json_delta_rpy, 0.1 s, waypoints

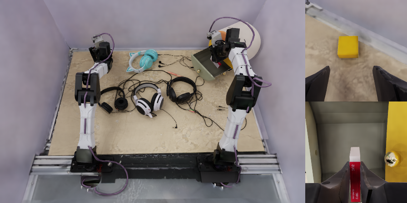R 565 -346 132, 61 20 -76, 49 -85 17, 14. L 676 349 53, 80 50 -32, 52 -85 -3, 66. Camera -161 15 954, 48 0 -88, -1 -100 0

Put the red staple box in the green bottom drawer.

{"right": {"position": {"x": 4.1, "y": 1.0, "z": 3.4}, "rotation": {"roll": -0.6, "pitch": -1.0, "yaw": 0.2}, "grip": 0.00}, "left": {"position": {"x": 2.8, "y": 0.8, "z": 2.5}, "rotation": {"roll": -0.3, "pitch": -0.9, "yaw": -0.9}}}
